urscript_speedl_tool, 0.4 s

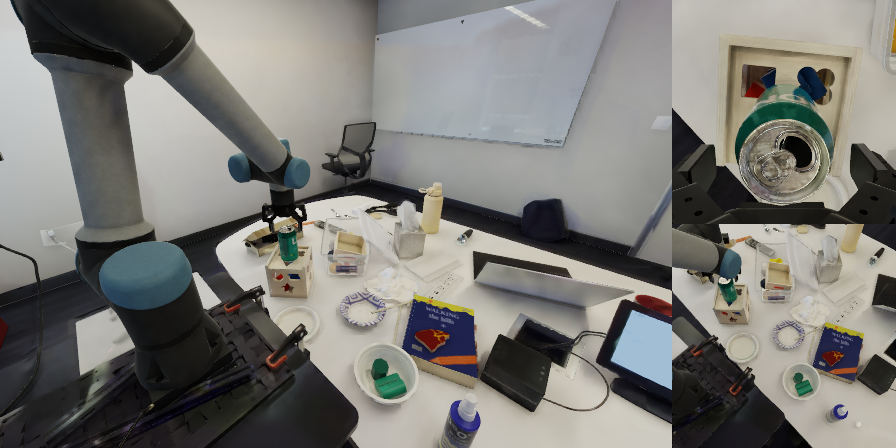R -179 417 786, -1 100 0, 100 1 3, 84. Camera 663, -1 45 89, 100 2 0

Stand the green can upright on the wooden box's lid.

speedl(in_tool([0.001, 0.001, -0.051, 0.00, 0.00, 0.00]), a=5)
rq_move(1)
